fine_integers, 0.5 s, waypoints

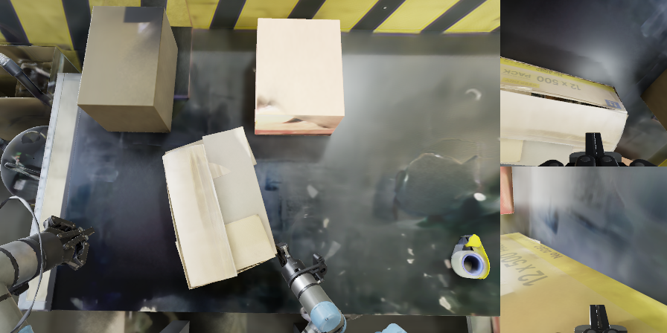R 445 -121 82, 67 39 -63, -62 -17 -76, 0. L 450 349 453, 34 -21 -92, 79 59 16, 0. Camera 411 -26 1253, 25 0 -97, 2 -100 1
44466,-12080,8239,-18886,13073,-4637,1,45022,34929,45270,12661,24177,-402,30

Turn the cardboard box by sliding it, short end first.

38554,-4972,13839,-17814,15252,-5444,0,44966,34876,45229,12585,24206,-377,0
